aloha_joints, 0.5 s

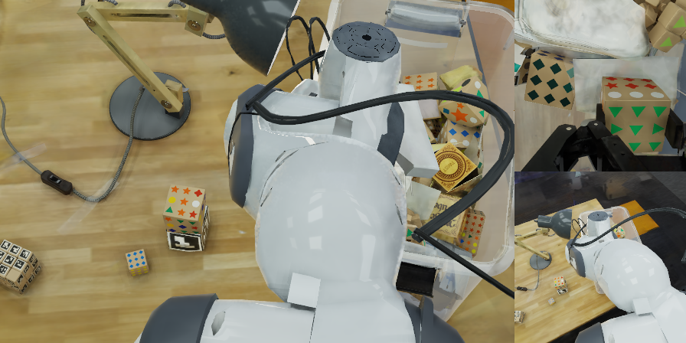R joints -15 6 -20 -132 3 134 -112, 414 -289 231, -5 4 -100, -95 29 6, 57. Camera 1 22 1237, 44 -21 -87, -42 -91 0
[-0.265, 0.105, -0.347, -2.297, 0.061, 2.332, -1.949, 0.65]

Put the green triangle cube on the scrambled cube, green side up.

[-0.261, -0.014, -0.354, -2.274, 0.010, 2.200, -1.887, 0.19]
